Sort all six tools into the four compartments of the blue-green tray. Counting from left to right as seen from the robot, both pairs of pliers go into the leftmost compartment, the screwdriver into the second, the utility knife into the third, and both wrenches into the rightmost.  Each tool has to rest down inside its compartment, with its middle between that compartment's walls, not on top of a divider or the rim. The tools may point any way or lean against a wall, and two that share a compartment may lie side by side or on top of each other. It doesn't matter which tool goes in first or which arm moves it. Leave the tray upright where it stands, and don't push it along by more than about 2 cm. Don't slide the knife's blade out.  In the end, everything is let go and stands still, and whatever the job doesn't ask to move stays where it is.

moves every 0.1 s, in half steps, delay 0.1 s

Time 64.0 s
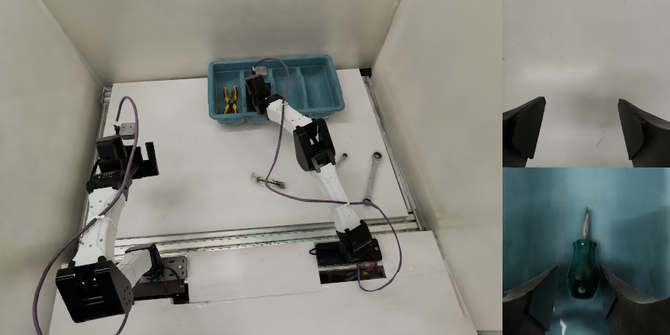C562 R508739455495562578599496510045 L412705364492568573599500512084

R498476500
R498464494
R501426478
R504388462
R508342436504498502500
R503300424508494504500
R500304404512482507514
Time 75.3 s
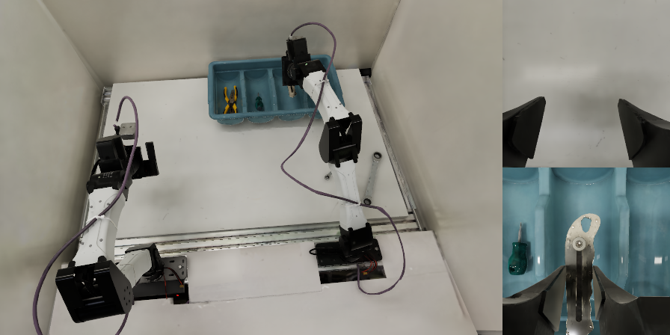C562 R538710458496568573600497509030 L412705364492568573599500512084

R492490499
R494494500
R494498498
hold
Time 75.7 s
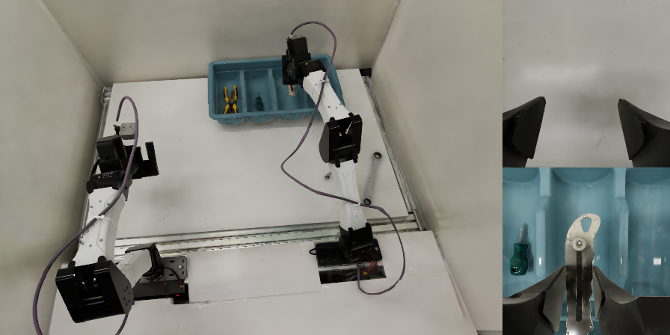C562 R538709458496568573600497509030 L412705364492568573599500512084

hold
R500518502
R500538504
R499574508
R497600512
R495600518
R492590526510500503490
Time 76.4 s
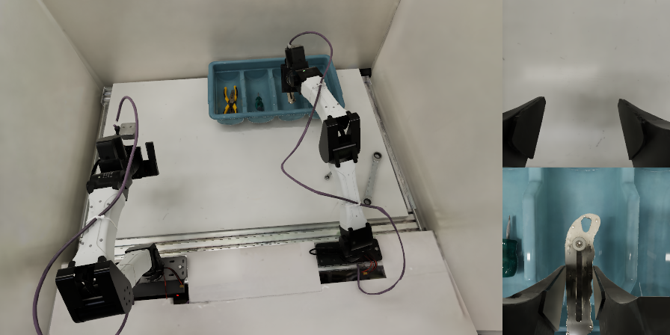C562 R538721457496571571600496509030 L412705364492568573599500512084

R492582528510500503490
R493584522506498502490
R497568516
R497554512
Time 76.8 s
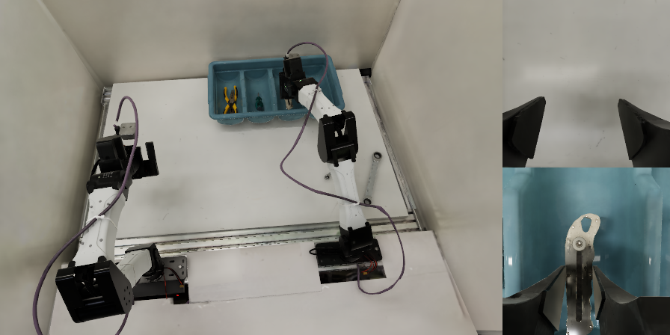C562 R538732460496569573600497509030 L412705364492568573599500512084

R498536508
R498528506
R500526502502498502514
R500526498500498500513
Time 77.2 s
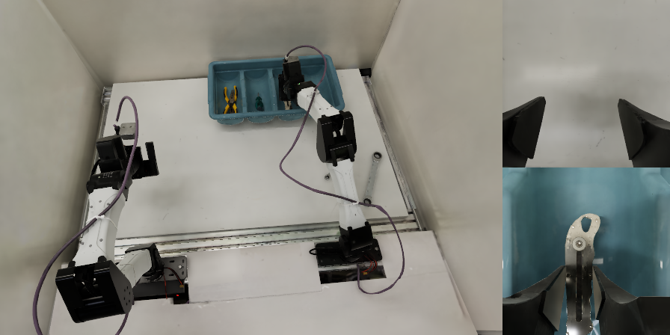C562 R537734461495567574600497509030 L412705364492568573599500512084

R500528496498498500512
R502528494
R502530492
R502530492
